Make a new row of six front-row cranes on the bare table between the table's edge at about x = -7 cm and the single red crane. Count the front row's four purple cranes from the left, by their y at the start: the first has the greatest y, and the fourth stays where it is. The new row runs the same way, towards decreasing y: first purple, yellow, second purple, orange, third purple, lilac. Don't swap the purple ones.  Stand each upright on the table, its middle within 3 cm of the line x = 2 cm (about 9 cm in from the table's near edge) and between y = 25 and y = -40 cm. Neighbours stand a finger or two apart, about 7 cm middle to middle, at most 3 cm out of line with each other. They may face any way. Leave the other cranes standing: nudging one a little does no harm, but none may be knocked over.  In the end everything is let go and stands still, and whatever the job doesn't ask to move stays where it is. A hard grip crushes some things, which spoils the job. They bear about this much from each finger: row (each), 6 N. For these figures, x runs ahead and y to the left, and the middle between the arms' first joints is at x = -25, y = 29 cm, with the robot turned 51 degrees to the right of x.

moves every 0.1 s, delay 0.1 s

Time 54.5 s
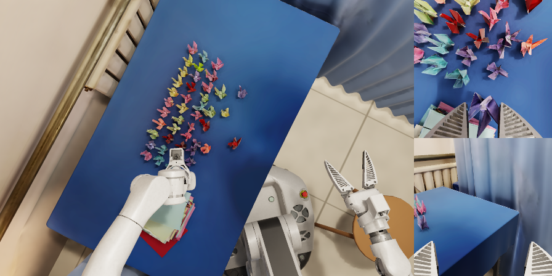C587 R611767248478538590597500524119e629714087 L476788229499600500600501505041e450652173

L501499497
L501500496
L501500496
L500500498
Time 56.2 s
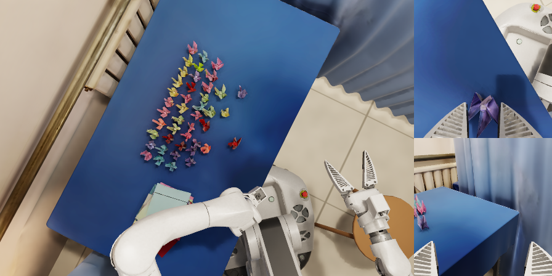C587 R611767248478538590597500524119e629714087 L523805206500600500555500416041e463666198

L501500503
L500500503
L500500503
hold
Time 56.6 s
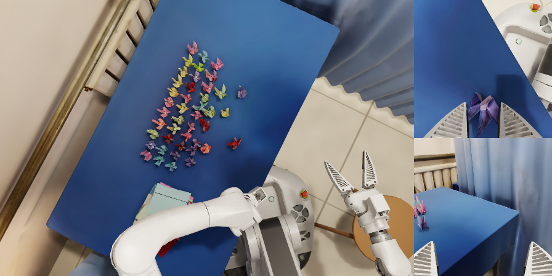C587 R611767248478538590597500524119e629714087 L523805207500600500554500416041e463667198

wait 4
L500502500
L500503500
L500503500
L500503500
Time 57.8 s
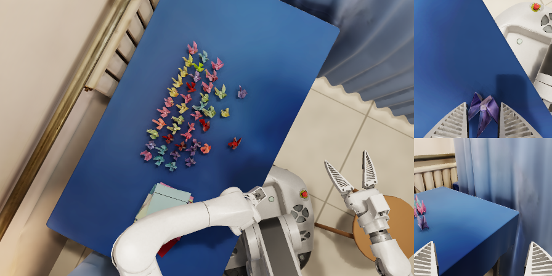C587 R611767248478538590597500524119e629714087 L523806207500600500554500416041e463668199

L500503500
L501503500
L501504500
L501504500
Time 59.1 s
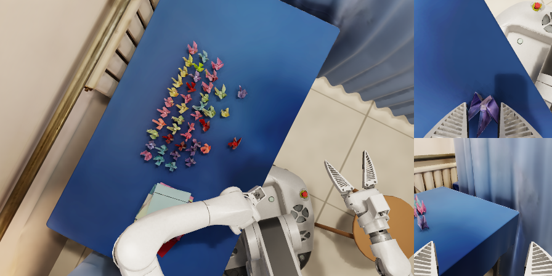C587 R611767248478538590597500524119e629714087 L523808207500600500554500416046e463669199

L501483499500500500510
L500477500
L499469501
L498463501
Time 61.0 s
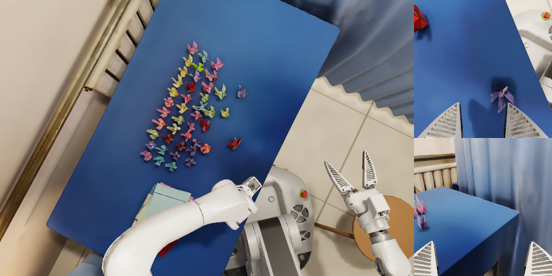C587 R611767248478538590597500524119e629714087 L513795217498600498571500430059e461656193

L441495553500469501500e492494487
L438493549501470500500e492494487
L442491541502473499500e492494487
L452490531503478499500e494495489
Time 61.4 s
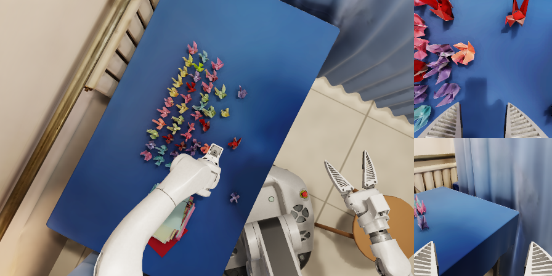C587 R611767248478538590597500524119e629714087 L492794234499600498592500460059e458655189

L469493518502486499500e496497493
L487496509501494500500e498499497
L497499503
hold
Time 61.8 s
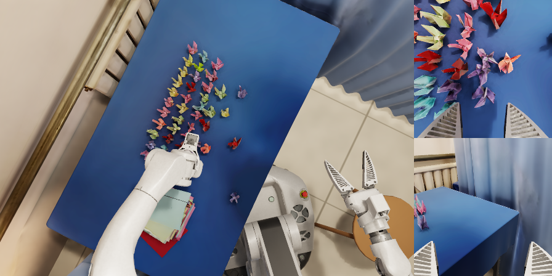C587 R611767248478538590597500524119e629714087 L482792241500600500597500476059e457654186

hold
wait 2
L500505499500500500492
L500511499500500500492
L499515501
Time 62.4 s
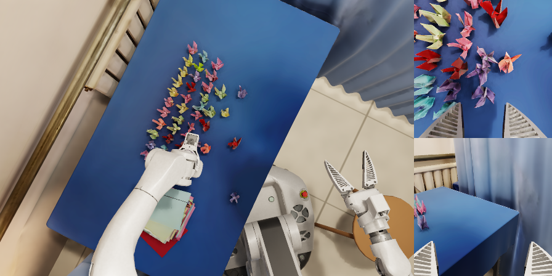C587 R611767248478538590597500524119e629714087 L482793240500600500597500477053e457654187

L499515501
L499514502
L499512502
L500511502
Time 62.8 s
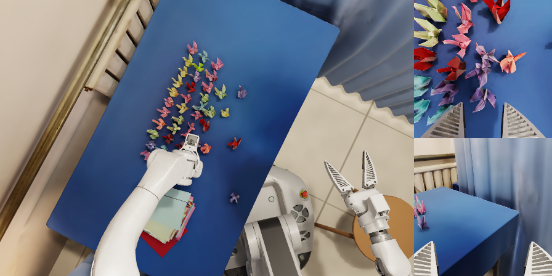C587 R611767248478538590597500524119e629714087 L482798240500600500597500477050e457657188

L500510503
L499509503
L499508502
L499507502
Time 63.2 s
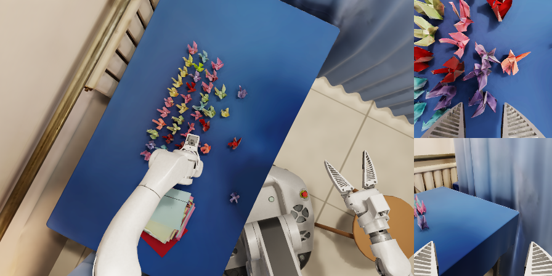C587 R611767248478538590597500524119e629714087 L482802240500600500597500477050e457659190

L499506503
L499506503
L499506503
L499505502
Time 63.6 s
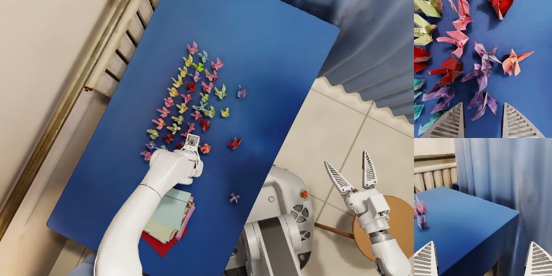C587 R611767248478538590597500524119e629714087 L482804240500600500597500477050e457661190

L499504502
L499504503
L499504503
L499503503
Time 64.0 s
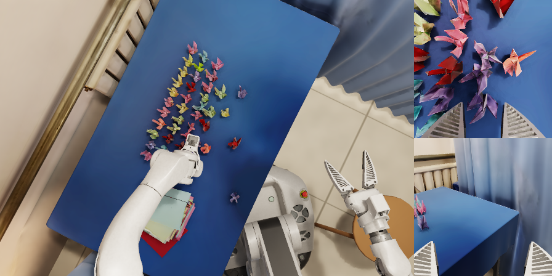C587 R611767248478538590597500524119e629714087 L482806240500600500597500477050e457662191

L499503503
L499503503
L499503503
L499503503
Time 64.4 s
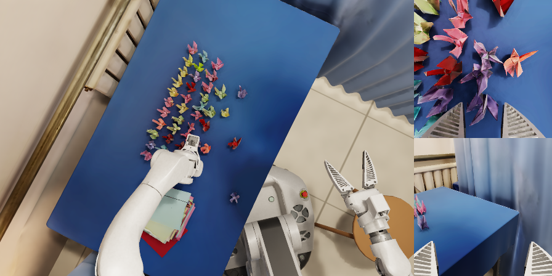C587 R611767248478538590597500524119e629714087 L482807240500600500597500477050e457662191

L499503503
L499503503
L499502503
L499502503
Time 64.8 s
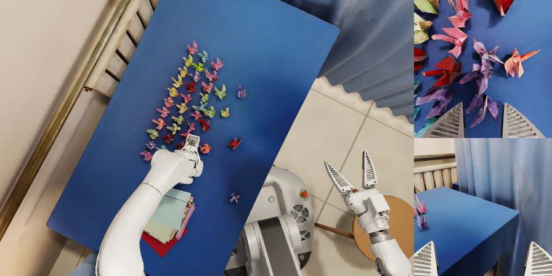C587 R611767248478538590597500524119e629714087 L482808240500600500597500477050e457663192

L499503503
L499503503
L499502503
L499500503
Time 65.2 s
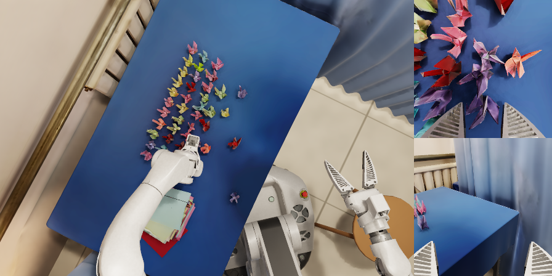C587 R611767248478538590597500524119e629714087 L482809240500600500597500477050e457663192

L499500503
L499500503
L500500502
hold
hold
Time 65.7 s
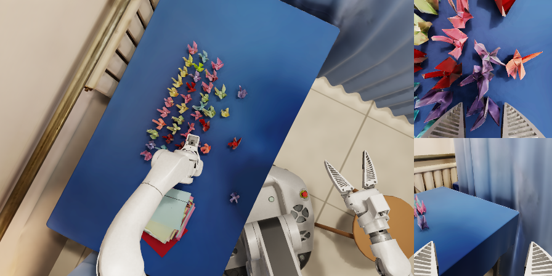C587 R611767248478538590597500524119e629714087 L482809240500600500597500477050e457663192

hold
L500500500500501500492
L500500500500501500492
hold
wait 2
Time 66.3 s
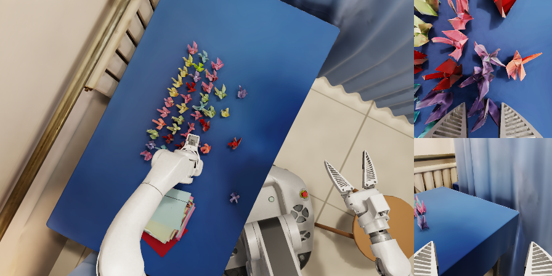C587 R611767248478538590597500524119e629714087 L481809241500600500597500476043e457663192

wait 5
L500489500
L500478500
L500467501
L500461501
L500456502
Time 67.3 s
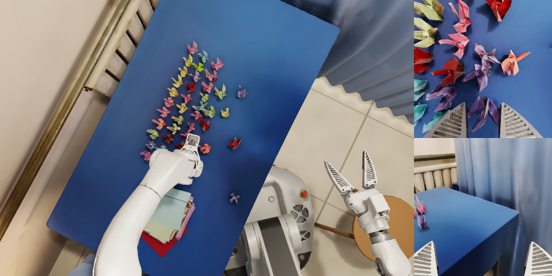C587 R611767248478538590597500524119e629714087 L482800240499600500597500475043e457658189

L500455502
L499473502
L499490501
hold
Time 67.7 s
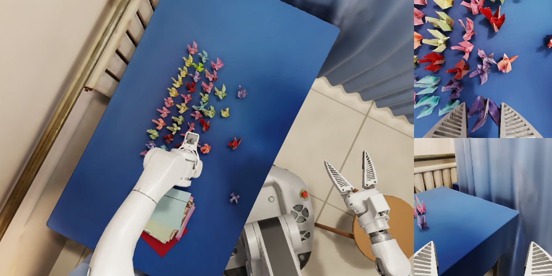C587 R611767248478538590597500524119e629714087 L481787241499600501597501475043e457651185

hold
L501500498
L501500498
hold
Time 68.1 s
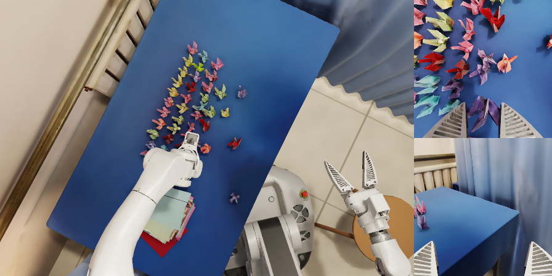C587 R611767248478538590597500524119e629714087 L482786241499600501597501475043e457651185

hold
hold
L505501502500503500500e503500504
L519501509501511501500e511497512
L539502515502523502500e523495523
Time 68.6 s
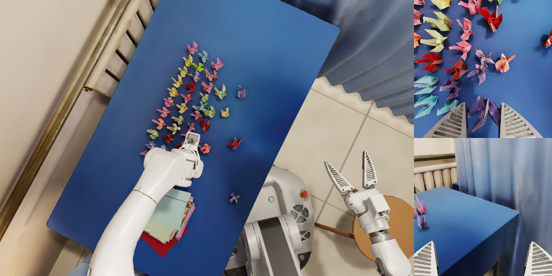C587 R611767248478538590597500524119e629714087 L483786242500600501596501472043e459651187

L560504514502534502500e534494532
L576507506501540501500e542495535
L585510495499543501500e548498535
L587511485498543501500e550501533
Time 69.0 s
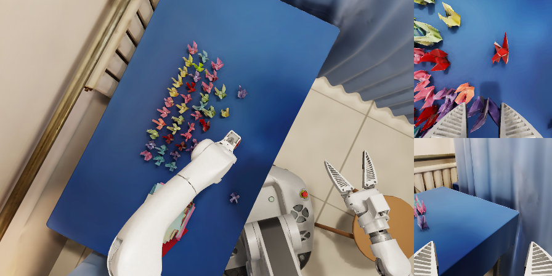C587 R611767248478538590597500524119e629714087 L508787247499600504573504431043e471649198

L578512476497539500500e546504527
L561510473497531500500e537504519
L539507481498519500500e524504511
L518504492499508500500e511503505
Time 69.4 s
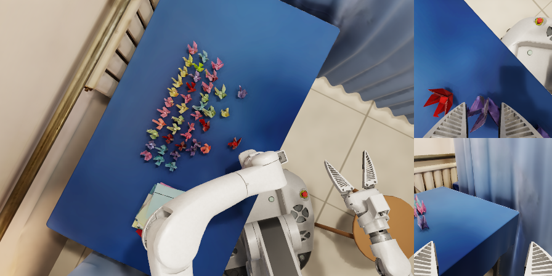C587 R611767248478538590597500524119e629714087 L536791239500600501532501405043e487649207

L506501499
L502500502
L501500502
L501500502
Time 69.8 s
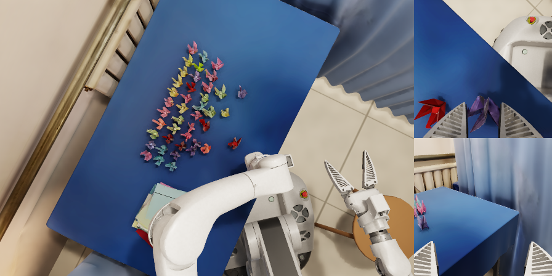C587 R611767248478538590597500524119e629714087 L539791238500600500528500404043e489650208

L501500502
hold
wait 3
L500506500
L500512500
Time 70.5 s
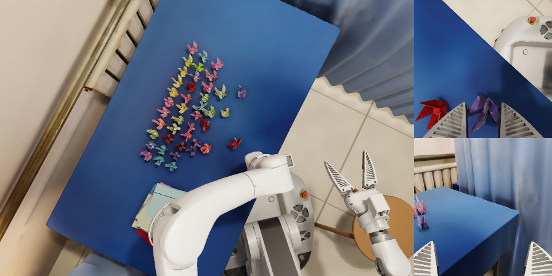C587 R611767248478538590597500524119e629714087 L539792238500600500528500404043e489650208

L500515500
L501515500e507503504
L501514500e508502503
L503510502
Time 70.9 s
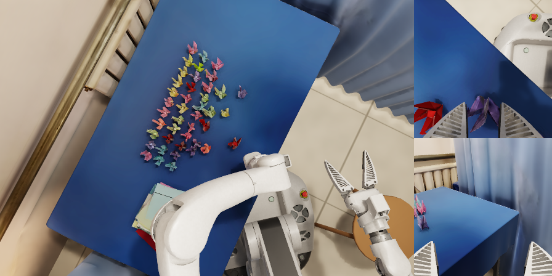C587 R611767248478538590597500524119e629714087 L538797238500600500528500404043e491653210

L502509500
L501510500
L501509501
L501508501
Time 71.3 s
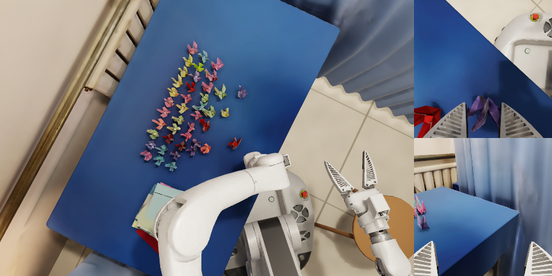C587 R611767248478538590597500524119e629714087 L539801238500600500528500404043e492655211

L501508500
L501508500
L501507501
L501506501
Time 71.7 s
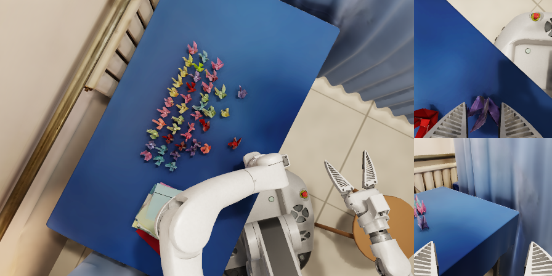C587 R611767248478538590597500524119e629714087 L539803238500600500528500404043e492656212

L501505501
L500505501
L500505501
L501504500
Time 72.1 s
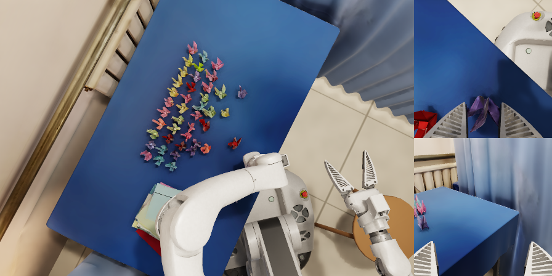C587 R611767248478538590597500524119e629714087 L539805238500600500528500404043e492658212

L501504501
L501504501
L501504500
L501503500
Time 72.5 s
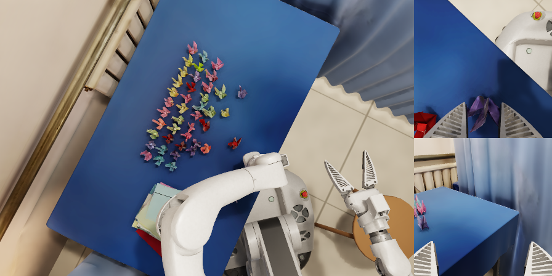C587 R611767248478538590597500524119e629714087 L539806238500600500528500404043e493658213

L500503501
L500503501
L501504500
L501504500
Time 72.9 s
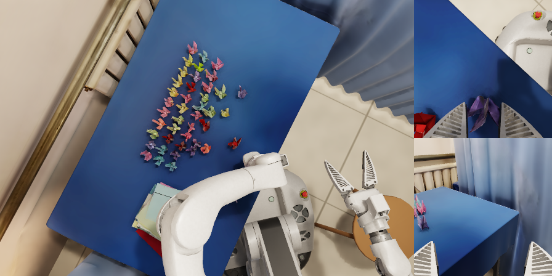C587 R611767248478538590597500524119e629714087 L539807238500600500528500404043e493659213

L500504501
L500503501
L501503500
L501502501
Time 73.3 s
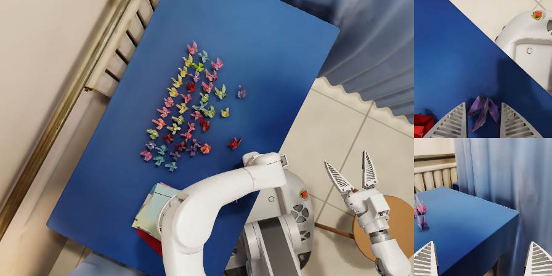C587 R611767248478538590597500524119e629714087 L539808238500600500528500404043e493660213

hold
hold
hold
hold
hold
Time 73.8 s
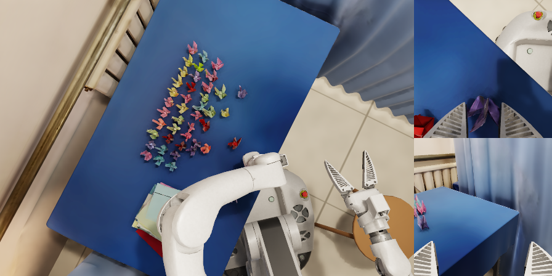C587 R611767248478538590597500524119e629714087 L539809238500600500528500404043e493660213

L500494500500500500514
L500488500500500500514
L500474499500500500508
L499464498
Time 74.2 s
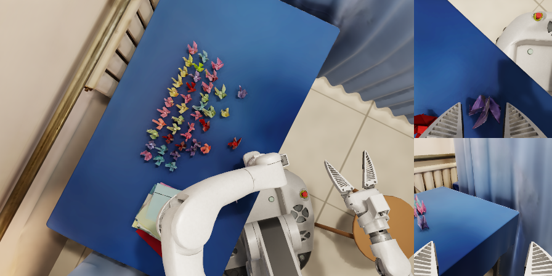C587 R611767248478538590597500524119e629714087 L539806238500600501527501404056e493657212

L498454500
L498447500
L498466500
L497488500
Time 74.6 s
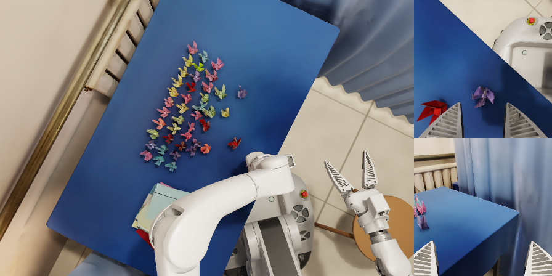C587 R611767248478538590597500524119e629714087 L539789239500600501527501404056e491647207

L498498497e502495498
L499499497e503495498
L502498498
L501499497
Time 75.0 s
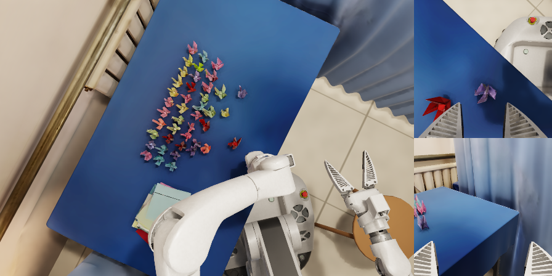C587 R611767248478538590597500524119e629714087 L538787239500600501528501404056e491644206

L501499498
hold
hold
hold
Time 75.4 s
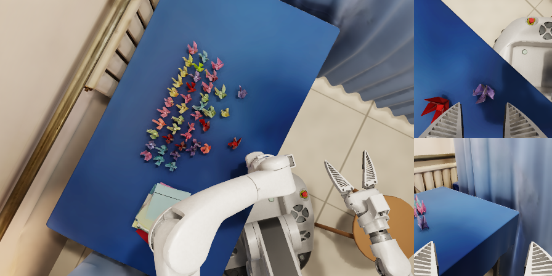C587 R611767248478538590597500524119e629714087 L539787238500600501528501404056e491644206

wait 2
L499502504e499500500
L495506515502500498500e499499499
L488510531505502497500e498497498
L482510542507504496500e497496497
L473509544507507496500e497495496
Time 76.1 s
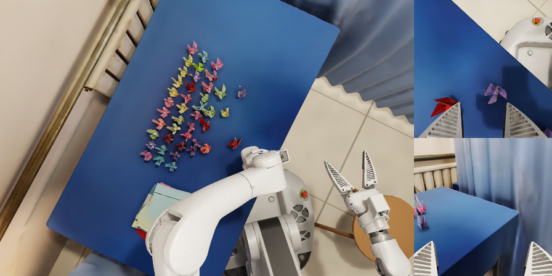C587 R611767248478538590597500524119e629714087 L535791245502600504526503404056e491644206

L464507539505511497500e496494495
L457504530503514499500e495494495
L449502516500516501500e494495494
L445500502498516503500e494494494
